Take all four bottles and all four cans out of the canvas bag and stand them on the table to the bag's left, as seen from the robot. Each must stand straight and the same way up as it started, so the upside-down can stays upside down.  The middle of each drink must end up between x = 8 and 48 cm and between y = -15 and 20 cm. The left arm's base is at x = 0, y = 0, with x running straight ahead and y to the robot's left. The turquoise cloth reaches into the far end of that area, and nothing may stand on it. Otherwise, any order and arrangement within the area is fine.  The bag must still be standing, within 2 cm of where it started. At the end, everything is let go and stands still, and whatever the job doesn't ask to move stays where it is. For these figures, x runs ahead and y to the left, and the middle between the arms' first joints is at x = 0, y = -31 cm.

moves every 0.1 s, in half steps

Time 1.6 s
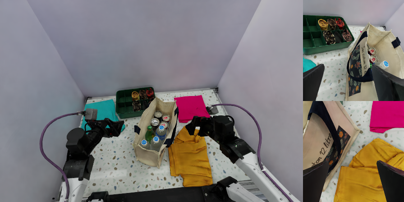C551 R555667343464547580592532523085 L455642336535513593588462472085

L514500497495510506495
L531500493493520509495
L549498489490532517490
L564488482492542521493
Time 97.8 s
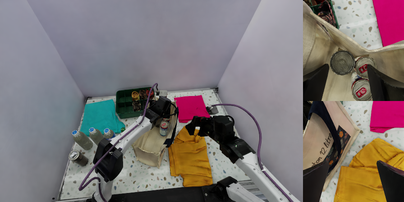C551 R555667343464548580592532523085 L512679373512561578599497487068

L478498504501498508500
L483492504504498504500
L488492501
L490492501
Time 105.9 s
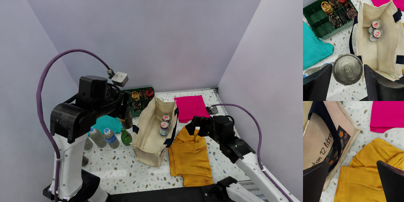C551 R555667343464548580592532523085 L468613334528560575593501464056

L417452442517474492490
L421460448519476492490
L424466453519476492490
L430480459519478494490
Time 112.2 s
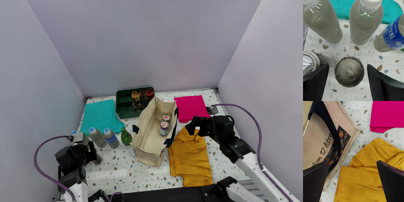C551 R555667343463548580592532523085 L411686314480559579597500524068

L510432483
L529410489496504498500
L551414495494510497500
L572452499486514495500
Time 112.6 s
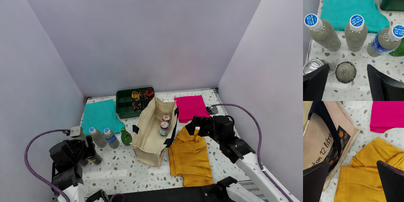C551 R555667343463548580592532523085 L416669316484553583598501518068

L574476499482510494500
L568484501482506494500
L560486506482502496500
L553482509484500498500
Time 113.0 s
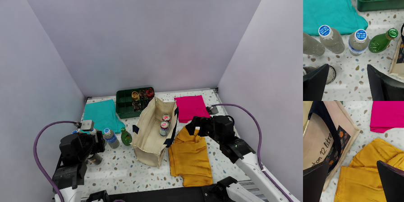C551 R555667343463548580592532523085 L429663319496555584600499506068

L551480513486500501500
L549476513488500503500
L549474515490500503500
L549472517489500505500
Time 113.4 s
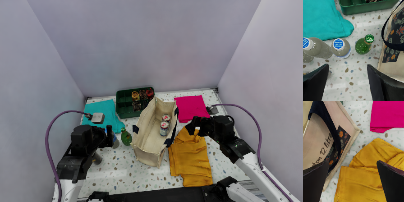C551 R555667343463548580592532523085 L443656324505557582600497496068

L547472517489502505500
L546472519491502505500
L546472519491502505500
L549476517491504507500
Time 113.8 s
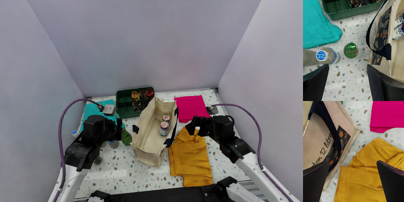C551 R555667343463548580592532523085 L455651330512559580599497487068

L548470519493504507500
L550478521493506507500
L552486523491506507500
L556498523491508509500
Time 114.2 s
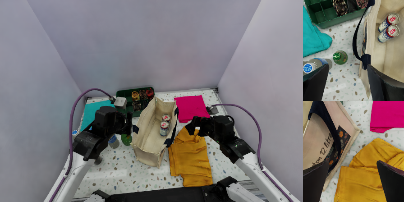C551 R555667343463548580592532523085 L468645335519559578598497479068

L558502526493508509500
L560508526493510509500
L560508528495510510500
L561506532497510508500
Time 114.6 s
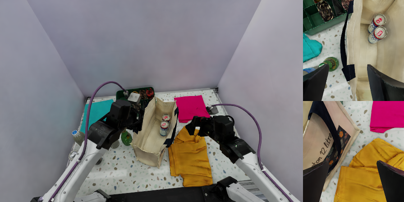C551 R555667343463548580592532523085 L481645339526561575595497469068

L563504534497510508500
L565502536499512506500
L567498539501512506500
L569500537501514506500
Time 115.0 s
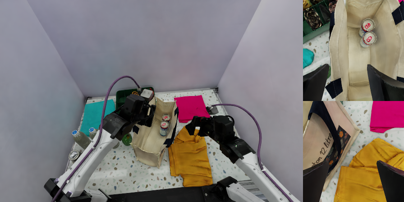C551 R555667343463548580592532523085 L493646345531563572592498462068

L573500537501516506500
L573508537501518506500
L571516537501518506500
L559538532501516506500
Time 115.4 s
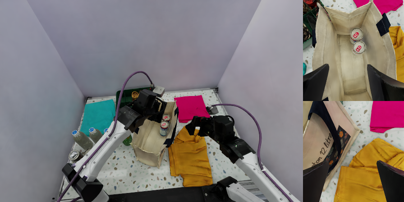C551 R555667343463548580592532523085 L505648351537563569589497455068

L551552531501514506500
L536570526503510506500
L524586522501508506500
L516604518501504508500
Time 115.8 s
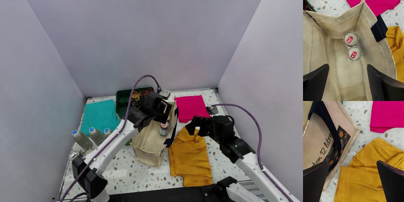C551 R555667343463548580592532523085 L512657354540563566587497451068

L514600517503504506500
L518592520506502505500
L520582520506502505500
L518562520506502505500
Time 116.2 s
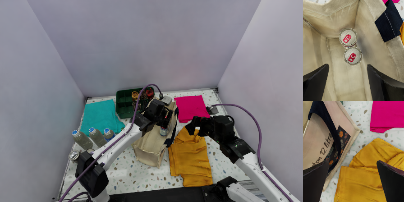C551 R555667343463548580592532523085 L514670355540564565586497450068

L515554515506500505500
L509548513504500504500
L505548509503498506500
L503548508501498506500
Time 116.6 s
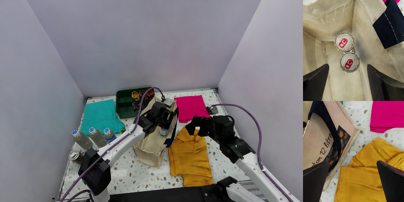C551 R555667343463548580592532523085 L518676357542562566586497448068

L502546504501498508500
L498542504499498508500
L494534503499496508500
L492534503499496508500
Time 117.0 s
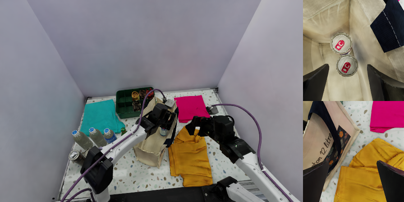C551 R555667343463548580592532523085 L520678357543561566585496448068

L490538503499496510500
L490540501499496510500
L488540501497496510500
L488538499499496510500
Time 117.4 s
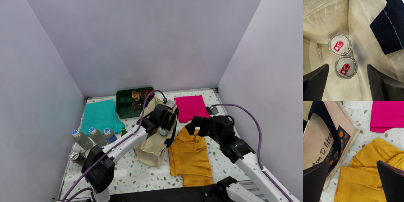C551 R555667343463548580592532523085 L521680358544561566585496447068

L486530501499496510500
L486528499499496510500
L484526500499496510500
L484526500499496510500
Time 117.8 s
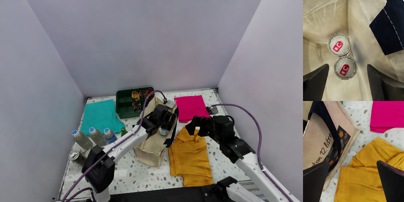C551 R555667343463548580592532523085 L521680358544561566585496447068

L484526498497496510500
L482528498497496510500
L484526498497496510500
L486520499497496508500
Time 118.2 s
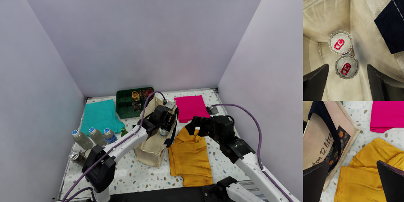C551 R555667343463548580592532523085 L520683358541562566586498449068

L492510501499498506500
L494504499
L496502498
L498502496
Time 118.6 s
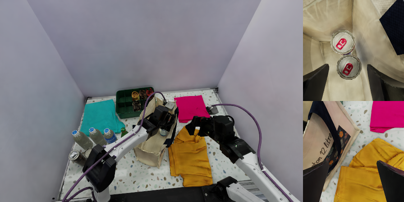C551 R555667343463548580592532523085 L519684358540563567586499449068

L498502496
L498502496
hold
hold
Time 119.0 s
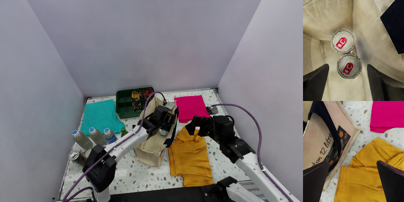C551 R555667343463548580592532523085 L519684358539563567586500449068

hold
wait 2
L504510502
L506520505
L507528507
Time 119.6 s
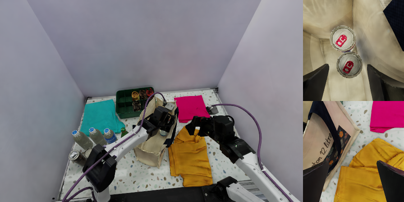C551 R555667343463548580592532523085 L518685357539564566586500449068

L511522511
L513518513
L513510513505500494500
L513508513507500495500
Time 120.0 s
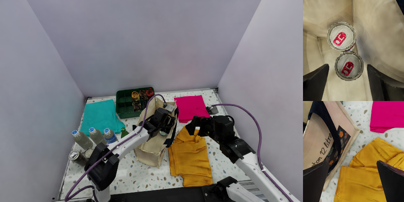C551 R555667343463548580592532523085 L518690357538566565586500449068

L515510513507500495500
L513508513505500494500
L513506513505500494500
L511504515505500494500
